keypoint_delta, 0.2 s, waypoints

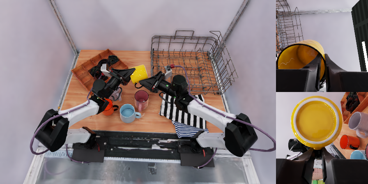R 18 648 457, -81 3 58, 19 96 21, 12. L -31 605 503, 61 -25 75, -19 -97 -16, 8. Camera 928, -1 85 52, 100 1 0

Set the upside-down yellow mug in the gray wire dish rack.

R500493503504508504499484499 L499498500504505499501490496
